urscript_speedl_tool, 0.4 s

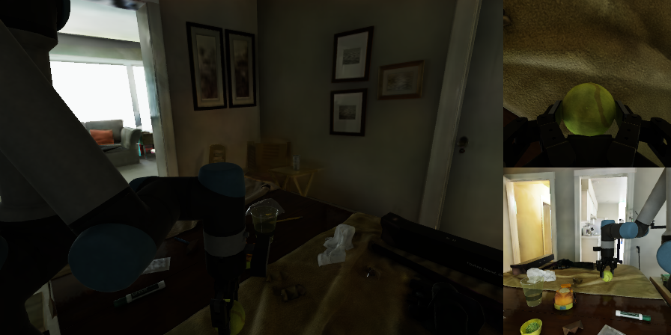R -52 407 391, 0 100 0, -15 0 -99, 61. Camera 477, 0 26 96, 100 2 0

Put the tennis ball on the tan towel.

speedl(in_tool([0.012, 0.009, 0.014, 0.00, 0.00, 0.00]), a=5)
rq_move(193)
